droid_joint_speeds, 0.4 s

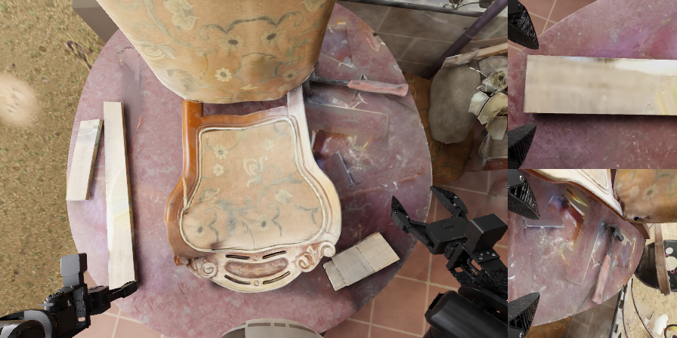R joints 19 -7 -28 -152 19 70 60, 375 -348 187, 78 19 -60, 25 -97 2, 92. L joints -1 121 -72 -135 111 3 16, 101 463 38, 7 2 -100, 16 -99 0, 92. Camera 302 5 890, 18 6 -98, 1 -100 -6

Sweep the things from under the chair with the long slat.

[0.00, 0.00, 0.00, 0.00, 0.00, 0.00, 0.00, 0.00, 0.03, -0.14, 0.00, 0.09, -0.04, -0.02, 0.05, 0.00]
